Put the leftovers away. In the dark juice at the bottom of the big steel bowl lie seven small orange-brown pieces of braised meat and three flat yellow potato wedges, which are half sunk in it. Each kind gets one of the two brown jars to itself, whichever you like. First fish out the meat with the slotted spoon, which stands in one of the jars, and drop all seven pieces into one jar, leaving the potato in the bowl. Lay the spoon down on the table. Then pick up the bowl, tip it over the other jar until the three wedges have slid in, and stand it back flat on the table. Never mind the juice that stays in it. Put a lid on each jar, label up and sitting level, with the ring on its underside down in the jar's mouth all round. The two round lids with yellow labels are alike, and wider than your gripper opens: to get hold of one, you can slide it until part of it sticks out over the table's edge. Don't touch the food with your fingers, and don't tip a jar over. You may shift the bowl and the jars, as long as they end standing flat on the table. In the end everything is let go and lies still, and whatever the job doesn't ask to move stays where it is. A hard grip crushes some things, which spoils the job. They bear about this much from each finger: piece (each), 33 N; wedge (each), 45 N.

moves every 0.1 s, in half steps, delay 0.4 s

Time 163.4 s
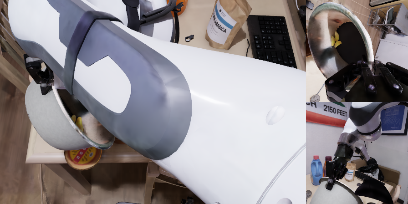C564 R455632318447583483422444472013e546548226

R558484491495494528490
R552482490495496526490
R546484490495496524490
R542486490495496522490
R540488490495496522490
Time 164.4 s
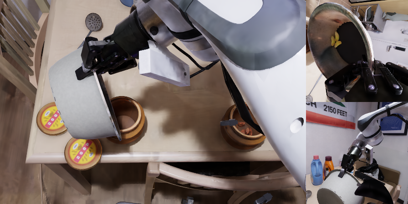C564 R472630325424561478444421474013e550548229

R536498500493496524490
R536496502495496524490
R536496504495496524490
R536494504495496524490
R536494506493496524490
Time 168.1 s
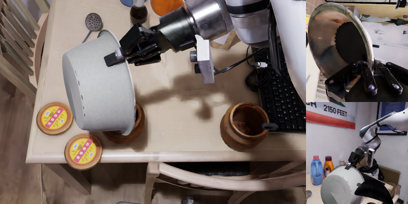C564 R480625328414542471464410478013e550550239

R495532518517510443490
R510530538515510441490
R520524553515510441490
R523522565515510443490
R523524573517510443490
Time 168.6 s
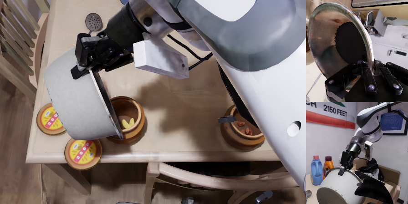C564 R470627323431568475438427470013e549548228

R526526579518510445490
R528534581518510445490
R530538583518510445490
R534552587518510445490
R538564586520510445490
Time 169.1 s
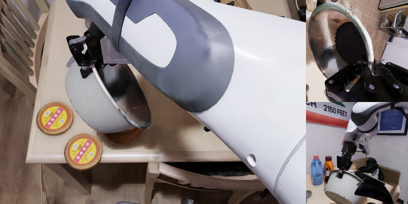C564 R474633328459590482416456468013e546548230

R542580588520510447490
R546592590522510447490
R552600592522508447490
R554602592522508449490
R556610592522506451490
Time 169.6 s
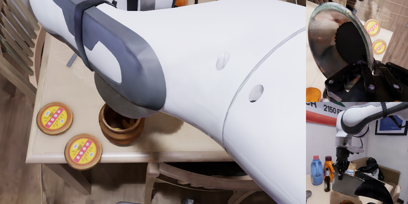C564 R484645340496599491405494471013e541551241

R558616591522506455490
R560624589522506457490
R562628589522504459490
R558618583522502461490
R552608580520502465490
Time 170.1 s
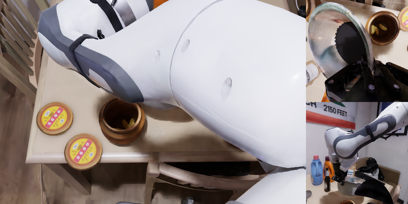C564 R498666352528596498407527477013e535558256

R535582568519500473490
R523562561517498479490
R508540548515496485490
R498526538514494491490
R489512529510494496490
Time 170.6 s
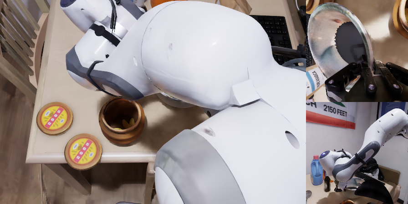C564 R511688361548588502414548483013e530567269

R487508523508494498490
R489506521508492498490
R489506519508492498490
R489506519506492498490
R489506519506492498490
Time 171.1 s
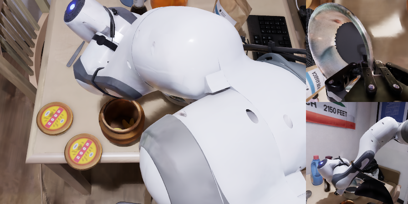C564 R514696365554584504417554487013e526573275

R489506517506494500490
R493504512504496500490
R494502508
R498500504
hold
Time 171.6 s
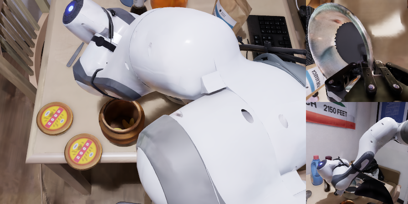C564 R513696367555583506418555486013e526574275

hold
hold
R502500498500500500532
R502500498500500500532
R502500498500500500532
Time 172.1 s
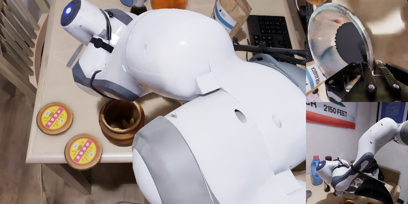C564 R512697368555583508418555486013e525574275

R502498498500500500522
R502498498500500500512
R502498498
R502498498
R502498498
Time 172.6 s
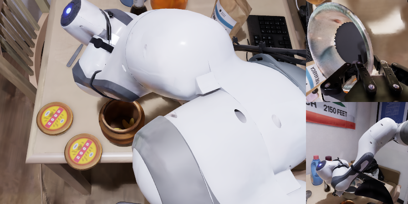C564 R512697368555583508418555486043e525574275

R502498498
R502498498
R502498498
R502498498
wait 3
R486476495500500500505
R472452491500500500505
R461420490500500500494
R455392486498500498490
R457368484496502498492
R461354482
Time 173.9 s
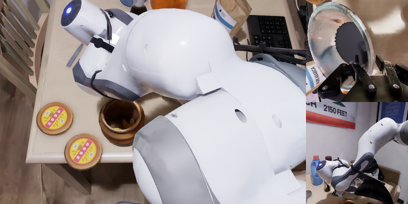C564 R512696368554583509418555486048e525574274

R473392483494502500500
R483436485494500502500
R491476484492500502500
R495500484490502500500
R495506482490502500500
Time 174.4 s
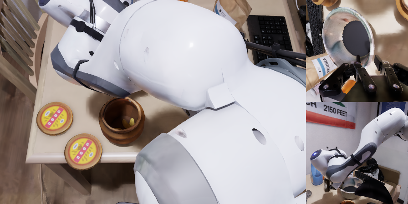C564 R505675368555583511418556487040e526569269

R495506484490502500500
R494504490494500500500
R494502496
R494500500
R496500502
